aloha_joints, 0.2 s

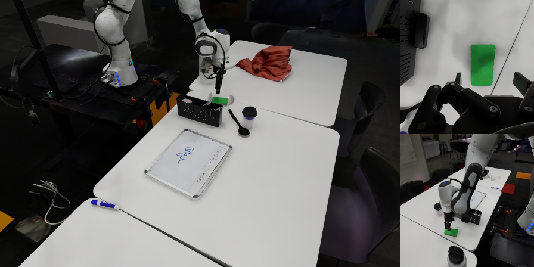R joints 19 35 1 -125 -3 160 8, 508 194 91, -1 0 -100, -22 97 0, 88. Camera 943 -1058 929, -30 68 -67, 92 40 0
[0.334, 0.611, 0.020, -2.185, -0.045, 2.786, 0.138, 1.00]

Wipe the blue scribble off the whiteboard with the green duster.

[0.337, 0.747, 0.015, -2.117, -0.048, 2.860, 0.140, 1.00]
